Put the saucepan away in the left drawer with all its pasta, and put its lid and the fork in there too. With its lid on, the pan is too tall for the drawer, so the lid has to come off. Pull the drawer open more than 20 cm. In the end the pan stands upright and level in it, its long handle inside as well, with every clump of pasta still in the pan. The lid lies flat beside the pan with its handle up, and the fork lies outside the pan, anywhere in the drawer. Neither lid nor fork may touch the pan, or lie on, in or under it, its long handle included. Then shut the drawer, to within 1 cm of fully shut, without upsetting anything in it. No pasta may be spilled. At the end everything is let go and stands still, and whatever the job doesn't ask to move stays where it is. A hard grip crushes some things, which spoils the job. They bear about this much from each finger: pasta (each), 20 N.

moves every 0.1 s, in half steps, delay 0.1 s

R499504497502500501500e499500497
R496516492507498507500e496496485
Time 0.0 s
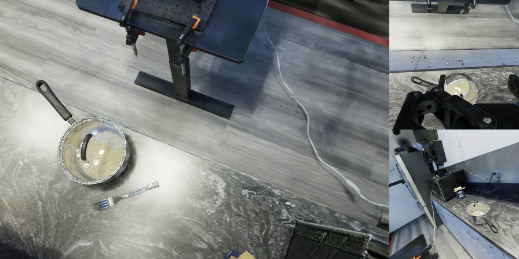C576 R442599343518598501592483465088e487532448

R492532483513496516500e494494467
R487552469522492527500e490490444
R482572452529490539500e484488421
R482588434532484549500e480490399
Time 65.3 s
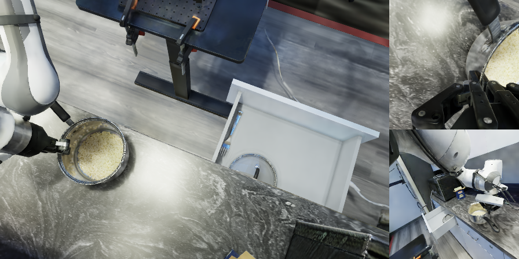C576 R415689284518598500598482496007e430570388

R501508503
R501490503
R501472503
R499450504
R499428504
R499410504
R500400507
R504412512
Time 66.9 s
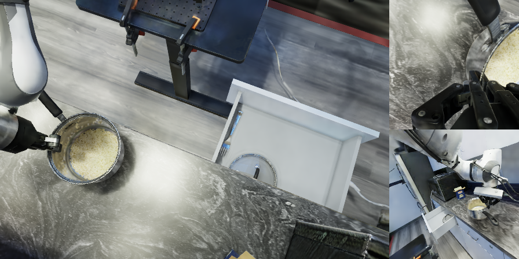C576 R415677284518598499598482494007e432564392

R503498502
R500506500
R498508499
R496506495
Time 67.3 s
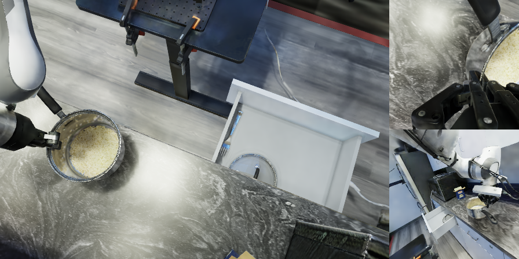C576 R416675285518598500598482495007e432562392

R496504495
R497504493
R497504493
R497504493
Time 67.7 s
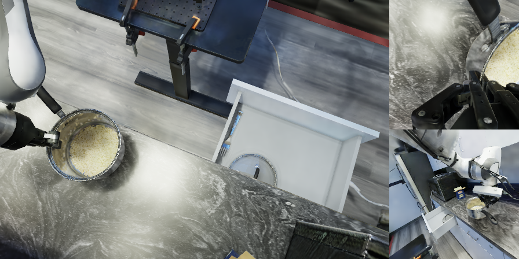C576 R416675286519598500598481495007e432563392

R497504493
R497504493
R497504493
R498502492
R498500492
R497500493
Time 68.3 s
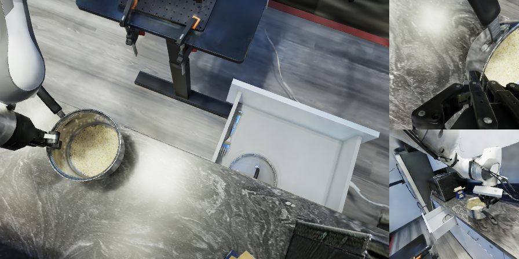C576 R415676285519598500598481495007e432563392

R499500494
R501500496
hold
hold
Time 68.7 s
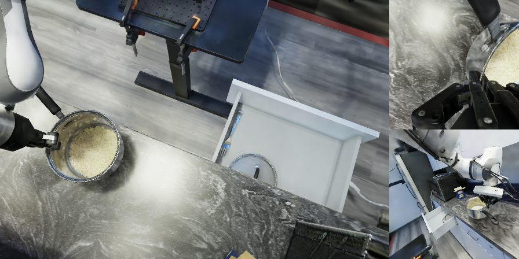C576 R415676285519598499598481495007e432563392

hold
hold
hold
hold
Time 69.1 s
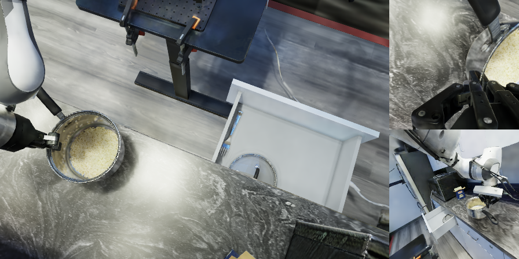C576 R415676284519598499598481495007e432563392

hold
R523502506
R548502511501498503493
R577504519502496501493
R596502529
R605498538503498502493
R578490539
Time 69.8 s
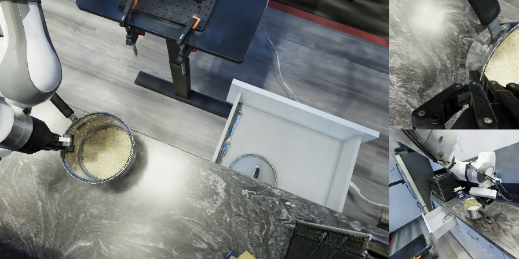C576 R425678284520598499598480498007e433562391

R575488542502500504493
R577488543501500506493
R590490545
R575490542502500504493
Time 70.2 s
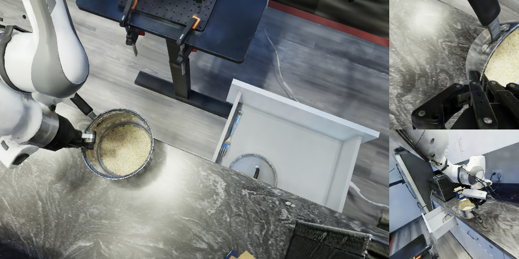C576 R438678286520598499598480501007e437558392

R579490544
R580490543502500504493
R590492542501500506493
R573490538
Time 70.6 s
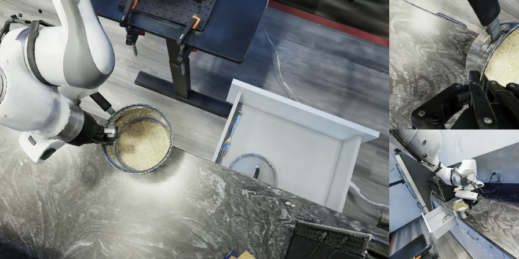C576 R450679289521598500598479503007e440555393

R575490539501500506493
R578490539501500506493
R588492541501500506493
R572492537501500506493
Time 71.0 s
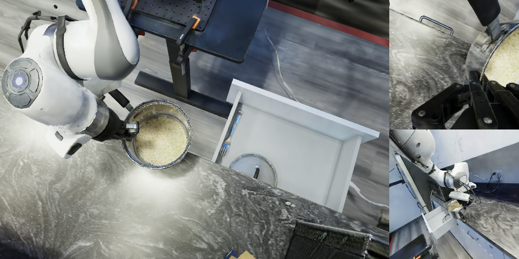C576 R461679292521598500598479505007e443552393

R576492535501500506493
R579492533501500506493
R587494533501500506493
R572494530501500506493
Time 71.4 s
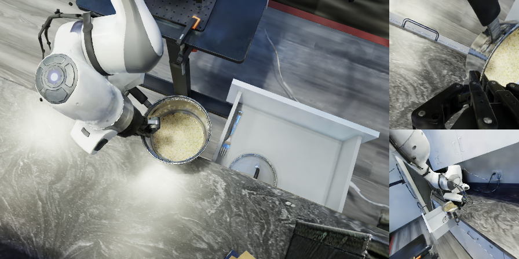C576 R471680295521598501598479506007e447551393

R574496526500500507493
R578498524500500507493
R586500523498498506493
R570498521498498506493
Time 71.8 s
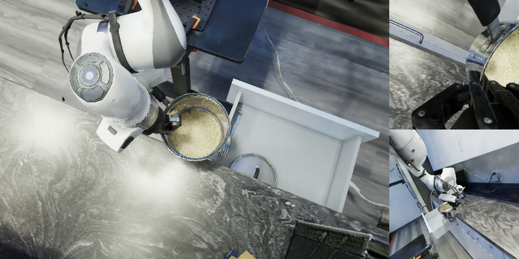C576 R483681296521598502597479508007e450550391

R571502517498498506493
R573504514498498506493
R581508512497498508493
R564508510497498508493
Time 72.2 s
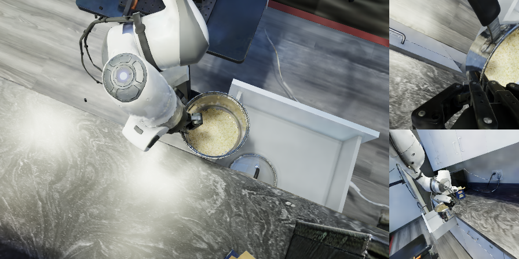C576 R496682298521598503597478510007e453550388

R569512506497498508493
R569516501498498506493
R580522497498498506493
R567518495
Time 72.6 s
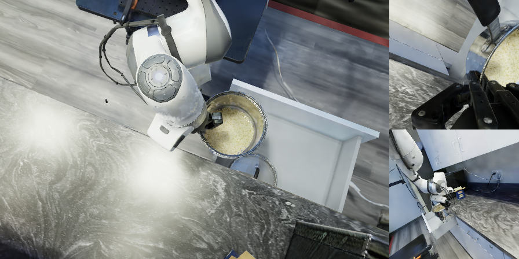C576 R508684299519598504597480512007e458551384

R571522488498498503493
R575524483496496502493
R583528477
R568524481
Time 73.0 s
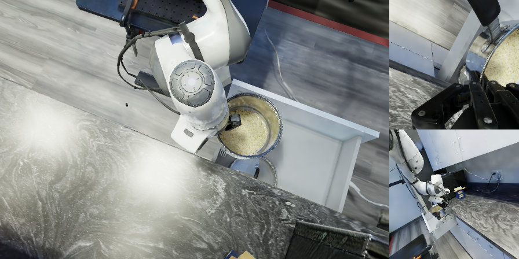C576 R518687298519598504597481513007e462553380

R574524480499498502493
R576526477499496502493
R583528474
R568524479
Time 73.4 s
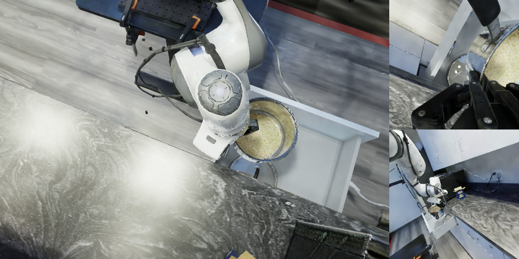C576 R529690295519598504597481515007e466557374

R571526481498498503493
R574526480498496503493
R582530479
R567524483
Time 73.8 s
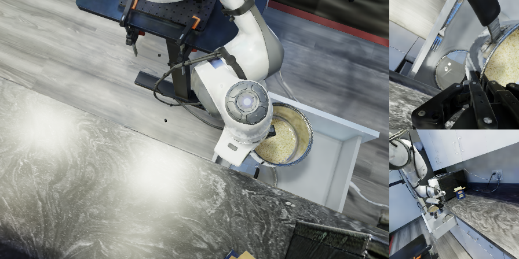C576 R540694293519598504597480517007e470562368

R572526484501498503493
R573526482499496504493
R580528479499496504493
R565524484
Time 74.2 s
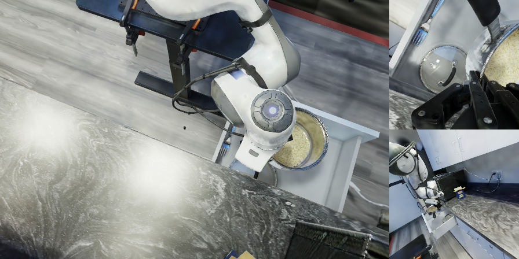C576 R553698290520598504596480520007e477568363

R569526484
R570530483501498506493
R573532482501496506493
R578540481
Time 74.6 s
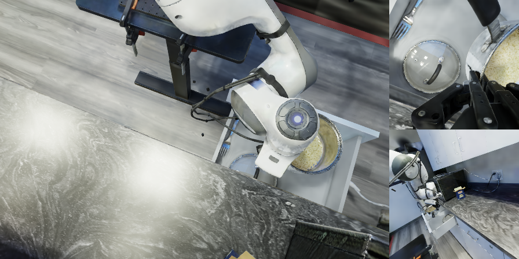C576 R562701288520598504596480521007e483573359

R583546482
R570542483
R562556484
R553568483
